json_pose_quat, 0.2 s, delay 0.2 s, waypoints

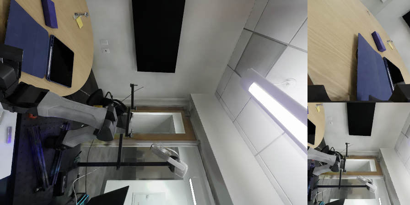R 334 205 31, 87 -35 -34, -1 -71 70, 36. Camera 151 629 532, 7 -100 3, 1 3 100
{"arm": {"position": [0.334, 0.205, 0.031], "rotation": [0.331, 0.798, 0.188, 0.467], "gripper": 0.036}}

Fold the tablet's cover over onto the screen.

{"arm": {"position": [0.338, 0.169, 0.036], "rotation": [0.332, 0.799, 0.186, 0.466]}}
